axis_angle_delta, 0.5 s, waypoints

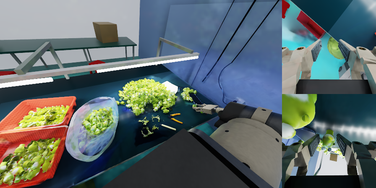R 302 -800 30, 71 -22 -67, 13 98 -18, 42. L 364 784 168, 12 23 -96, 53 -84 -14, 42. Base. Head -31 43. Camera 113 -29 678, 61 -42 -67, -52 -85 5

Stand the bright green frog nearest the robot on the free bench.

right position: -1.3 3.9 6.8; rotation: 0.66 0.72 -0.19 8.4; gripper: 6.3
left position: 0.1 0.0 0.0; rotation: 0.11 0.70 -0.71 0.1; gripper: 4.3
base: 0.0 0.0 -0.1
head: 0.1 -0.2
